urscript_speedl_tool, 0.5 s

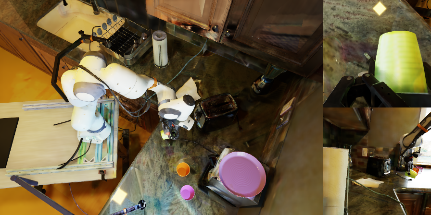R 39 1204 445, -26 96 -13, -26 6 96, 70. Camera 1287, -1 89 46, 100 1 0

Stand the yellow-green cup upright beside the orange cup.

speedl(in_tool([-0.020, -0.042, -0.002, 0.23, -0.31, 0.61]), a=5)
rq_move(168)
